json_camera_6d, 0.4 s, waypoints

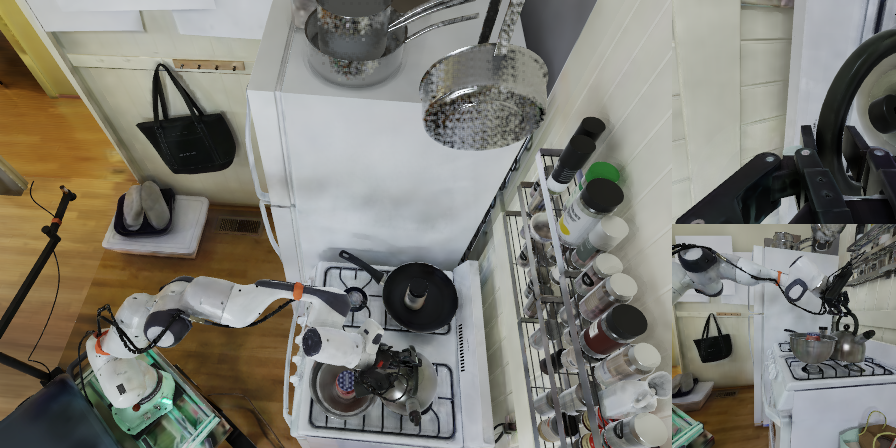R 220 391 1246, 82 30 48, -57 44 69, 25. Camera 1517, 0 -53 -85
{"arm": {"position": [0.220, 0.391, 1.246], "rotation": [0.004, 0.847, -0.531, -0.570, 0.438, 0.695], "gripper": 0.025}}

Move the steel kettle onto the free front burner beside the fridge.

{"arm": {"position": [0.224, 0.394, 1.249], "rotation": [0.006, 0.848, -0.530, -0.577, 0.436, 0.691], "gripper": 0.014}}
